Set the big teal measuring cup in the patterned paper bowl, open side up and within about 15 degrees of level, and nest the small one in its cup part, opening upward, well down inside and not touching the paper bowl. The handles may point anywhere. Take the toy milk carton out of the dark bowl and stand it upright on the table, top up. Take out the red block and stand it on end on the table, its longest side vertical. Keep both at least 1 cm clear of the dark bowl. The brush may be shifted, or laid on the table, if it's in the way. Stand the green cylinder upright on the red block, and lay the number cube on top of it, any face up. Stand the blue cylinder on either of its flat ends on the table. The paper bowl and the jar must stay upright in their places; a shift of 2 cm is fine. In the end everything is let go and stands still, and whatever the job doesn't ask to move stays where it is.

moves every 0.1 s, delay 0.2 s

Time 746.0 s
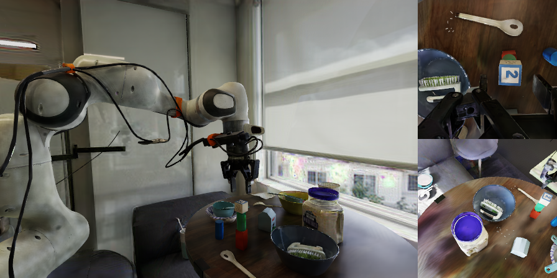C504 R525553409504598482431516570056e416488366

R501493501
R502500501
R502502502
R502502502
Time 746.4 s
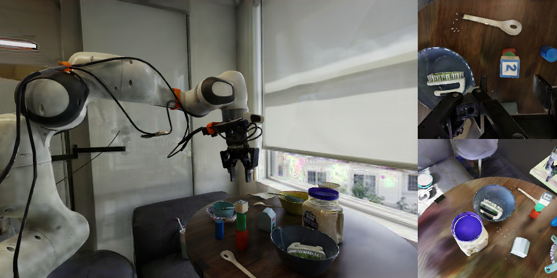C504 R525546409505598482431516571056e416488366

hold
hold
hold
hold
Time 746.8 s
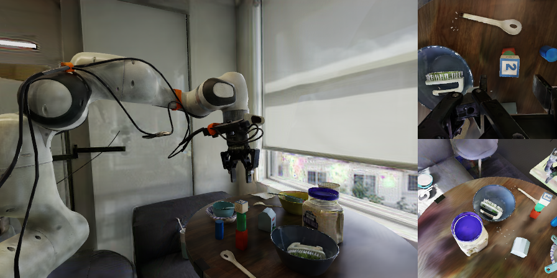C504 R525547410504598482430516570056e417488366

hold
hold
hold
hold
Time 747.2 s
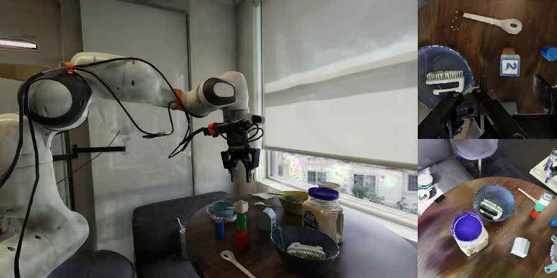C504 R526547410504598482430516570056e417488366

hold
hold
hold
hold
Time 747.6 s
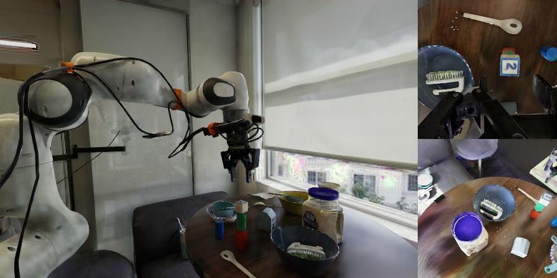C504 R526547410504598482430516570056e417488366

hold
hold
hold
hold
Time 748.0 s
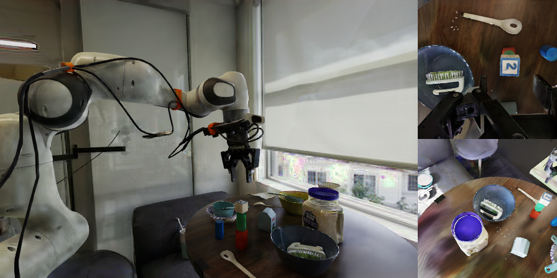C504 R526547410504598482430516570056e417488366

hold
hold
hold
hold
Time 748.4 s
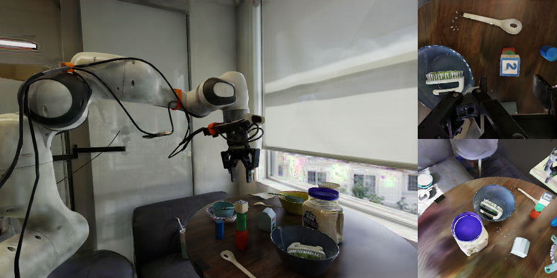C504 R526547410504598482430516570056e417488366

done
